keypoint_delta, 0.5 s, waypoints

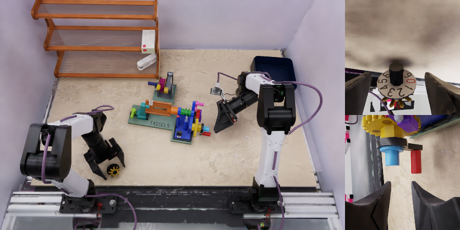R 185 892 432, -84 39 -39, 11 81 57, 29. L -220 949 279, 22 93 -31, 81 0 59, 78. Camera 966, 1 88 48, 100 -1 0

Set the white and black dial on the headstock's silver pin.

R500495496501499500500494492 L501499500441501458556502543
